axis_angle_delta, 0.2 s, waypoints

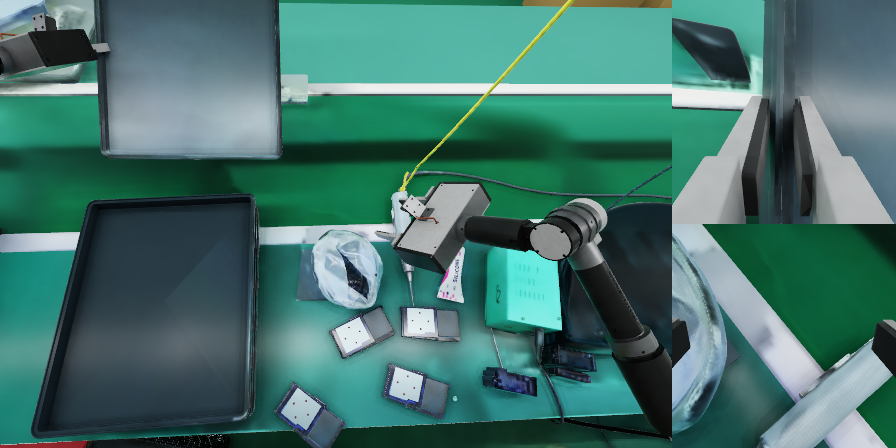R 685 -212 144, 46 48 -74, 78 -62 9, 76. L 967 325 287, 79 -32 -52, -16 -93 34, 9. Camera 403 -68 741, 41 -5 -91, -4 -100 4

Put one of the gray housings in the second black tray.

right position: -6.1 -3.4 -1.7; rotation: -0.26 0.24 0.93 11.8; gripper: 7.7
left position: 0.0 0.0 0.0; gripper: 0.0
